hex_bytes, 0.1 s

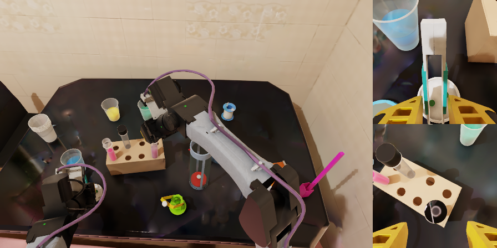R -92 567 453, -42 79 44, 79 8 61, 50. L -325 708 326, -13 66 74, 98 -1 18, 19. Camera 788, 0 77 64, 100 0 0

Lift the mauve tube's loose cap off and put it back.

8008008007FA7FB7FA7727E67FC8178017E47F5CB8
